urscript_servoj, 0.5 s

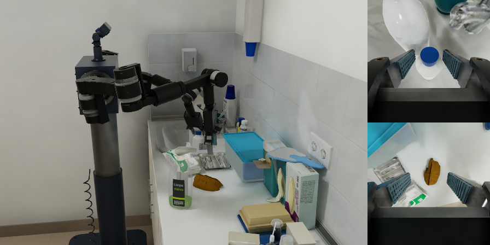R joints 9 41 -77 95 90 52, 503 -341 197, 10 8 -99, -40 -91 -12, 74. L joints 13 99 -41 136 -97 66, 547 239 45, 30 55 -78, 88 -47 1, 57. Camera 172 -1770 857, 13 93 -34, 99 -14 0
servoj([0.1521, 0.7156, -1.3495, 1.6659, 1.5712, 0.9163]) # right
rq_move(31) # right
servoj([0.2302, 1.7311, -0.7131, 2.3670, -1.6904, 1.1551]) # left
rq_move(82) # left

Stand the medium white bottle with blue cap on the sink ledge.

rq_move(29) # right
rq_move(173) # left
